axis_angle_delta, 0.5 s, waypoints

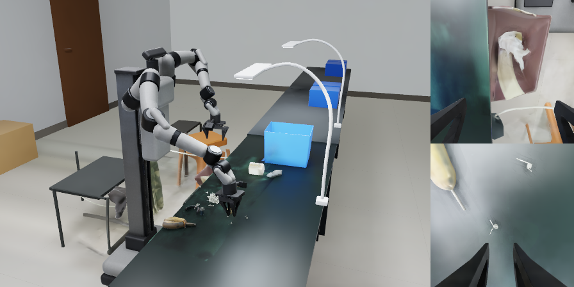R 519 -383 51, 11 -5 -99, 97 -20 12, 23. L 238 202 146, -1 0 -100, -100 0 1, 89. Camera 909 -1657 833, -32 88 -34, 94 34 0

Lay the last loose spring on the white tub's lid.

right position: -0.2 -0.1 -3.6; rotation: 0.74 0.60 -0.32 0.1; gripper: 2.4
left position: 0.0 0.0 0.0
